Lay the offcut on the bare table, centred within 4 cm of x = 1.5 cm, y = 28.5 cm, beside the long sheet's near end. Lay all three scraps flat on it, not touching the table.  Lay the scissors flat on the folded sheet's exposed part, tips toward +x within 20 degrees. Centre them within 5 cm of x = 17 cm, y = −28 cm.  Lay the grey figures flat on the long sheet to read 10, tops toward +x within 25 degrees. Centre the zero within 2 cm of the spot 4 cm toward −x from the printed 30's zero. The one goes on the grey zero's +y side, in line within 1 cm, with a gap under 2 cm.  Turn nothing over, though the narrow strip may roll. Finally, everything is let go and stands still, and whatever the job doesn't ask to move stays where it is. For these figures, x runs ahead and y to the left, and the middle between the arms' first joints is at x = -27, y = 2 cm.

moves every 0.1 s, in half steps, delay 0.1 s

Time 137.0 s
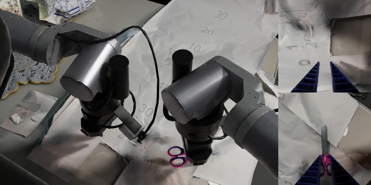C555 R533669318516599502514500401022e553580262 L477672335501600499440500420028e418593351

R545504503500464500490 L556508490500496500500
R545504505500464500490 L556506490
R545506505498466501490e504508483 L543506493503496501500
R545506503498466501490e505510485 L533504495
R543508504500464500490 L524504497500496500500
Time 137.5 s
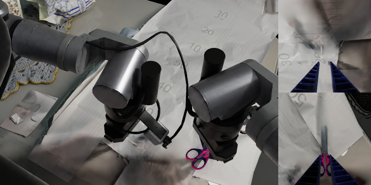C555 R545670320513599508550500414022e555579257 L491674332500600500442500418028e430594345

R545508505500464500490 L521504498
R545512505500466500490 L514502498
R545514505500466500490 L512500497500496500500
R526512500500480500490 L506500500
R522514500500484500490
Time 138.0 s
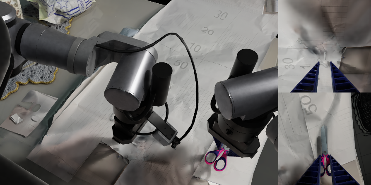C555 R554671322511599512573500432022e556580256 L494674331501600500444500417028e433594342

R522520500500476500490
R523520499498480501490
R512514497498490501490
R508514499 Le503488503
R508516499 Le505486502
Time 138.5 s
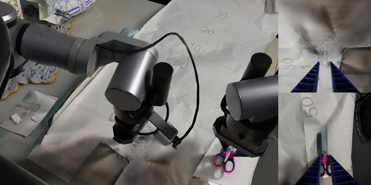C555 R558674322509599513582501443022e555581256 L494674331500600499445499417028e433593342

R508518499 L500500504
R506516500
R506516498
R506516498
R506514498
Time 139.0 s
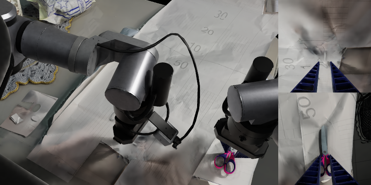C555 R559677322509599513582500443022e555583256 L494674331500600500445500417028e434592342

R503510497
R503506497
R501504497
R501504497
R501504497
R501504497
R501504497
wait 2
R500496500500500500514 L500516500500502500495
R500488500500500500511 L500532500500504500495
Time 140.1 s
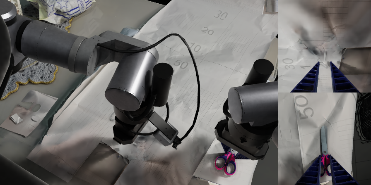C555 R560678322509599513582500443023e555583256 L494674331501600500445500417027e434592342

R500488500500500500507 L498532496501506502493
R499488503 L498522496501504502493
R499490503 L499512498500502500493
R499490503 L497508499500502500493
R499490503 L499504498500502500494
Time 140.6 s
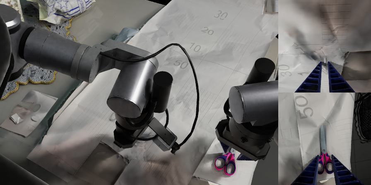C555 R560677322509599513582500443032e555583256 L494679331500600500442501418014e434594341

R499490503 L498506496500502500495
R500490504 L497504497501500502495
R500490504 L496504495499500503495
R499490503 L496504495498500501495
R499492503 L496506495
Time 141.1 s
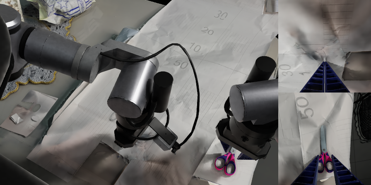C555 R560676322509599513582500443032e555582256 L494679332501600501442501418004e434594341

R497490503 L496504495e503492501
R497490503 L496504495e504490500
R500490504 L496502495
R500490504 L496500495501502502507
R500476504 L496484495
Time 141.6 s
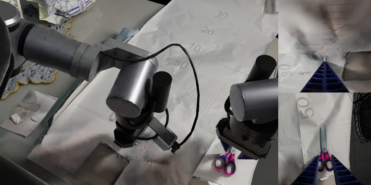C555 R560675322509599513582500443032e555582256 L494679331501600501442501418003e434593342

R501460502 L498468496
R500468504 L505472502
R498486505 L503488501
R496496502 L500498500
R498496501
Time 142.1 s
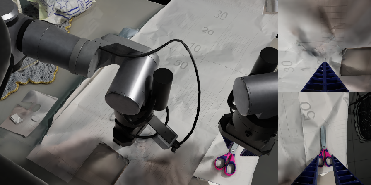C555 R560671322509599513582500443032e556579255 L494676331500600501442501419003e435591342

R499496503
hold
hold
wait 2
R480490508500500500495 L480490504500500500490
R457480515500498500495 L457480507
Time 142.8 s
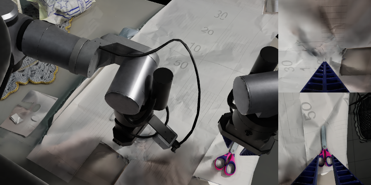C555 R559670322509599512581500442030e556579256 L493675331500600501442501419003e432590344

R442482522 L445482507
R444490521501498502500 L445490503
R444496521 L444494506
R444498521499498503500 L444496506498500501498
R444502521 L444498506
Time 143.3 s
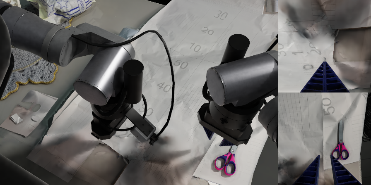C555 R545667328507599513582502443028e554580261 L479671334500600501442501418003e421588351

R446506520 L443500504
R445506518501498502500e486522523 L444502506
R445506518e486524523 L444502506500498500498
R443508519 L442502506
R443510519499498503500 L443502504e444508510
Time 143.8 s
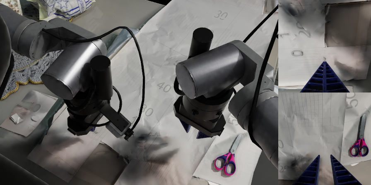C555 R531668333506599513582503443028e550583268 L465671336500600501443501418003e408587355

R445508518 L443502504e445508507
R449508519501498502500 L443500504
R447506519 L444500506
R447506519 L446502505
R446508520499500503500 L444502506
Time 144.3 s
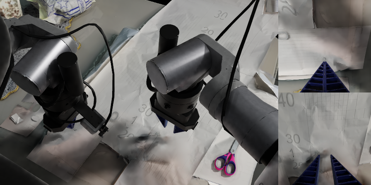C555 R517670338504599513583504444028e544586276 L451671338500600501443501418003e394587357

R447508519 L441502504498500501498
R449508519 L443502504
R447508519500498500500e469522525 L443502504
R447508519e467524526 L443502504498498501498
R445508518500500504500 L444504506
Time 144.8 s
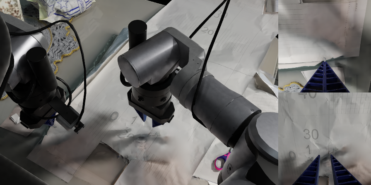C555 R503671343502599513583505445028e537590283 L437671340500600500444500417003e380583356

R447508519 L444506506
R449506523 L443508504e444496484
R450506520 L449512501e452500483
R461506516501500502500 L460514501
R470504512 L468514502
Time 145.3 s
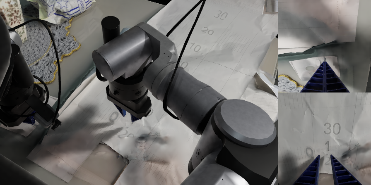C555 R491673347500599513583507445028e529592289 L425673342500600500444500417003e368581353

R484504509 L480508499
R483502507 L486510497
R485504506 L488514498
R483502507 L488516496
R490502506 L491514499
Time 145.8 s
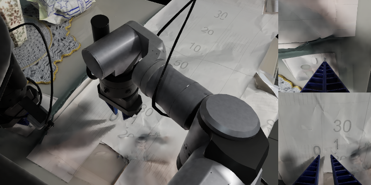C555 R485673349499599513583508445028e525593292 L421676343500600500444500417003e364581352

R490502506 L491512499
R489504505 L491510499
R489504505 L491510499
R489502505 L491512499
R495500504 L494508500
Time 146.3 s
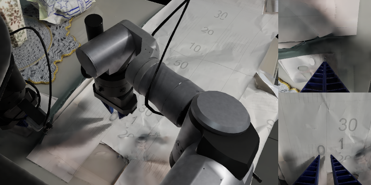C555 R482674350499599513583508445028e522593293 L419679343500600500444500417003e363582351

Re497510497 L496502500
Re498510496
R497504497
hold
hold
